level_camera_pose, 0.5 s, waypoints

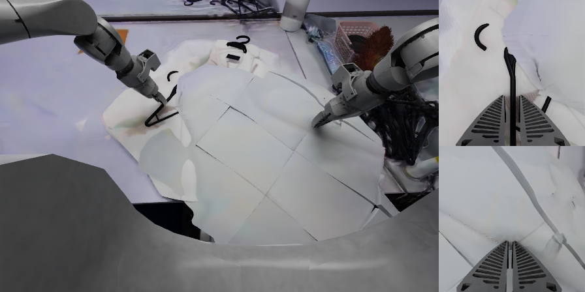R 346 508 389, -5 96 26, 98 0 20, 7. L -249 547 544, 11 94 33, 84 9 -54, 28. Base. Head 0 59. Camera 653, 0 86 51, 100 1 0
R586627347495596526598500520007 L438637386511594533584509446028 B500500500 E500500

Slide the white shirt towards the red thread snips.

R587627347495597526598500520007 L438638386510594534584510447029 E500499
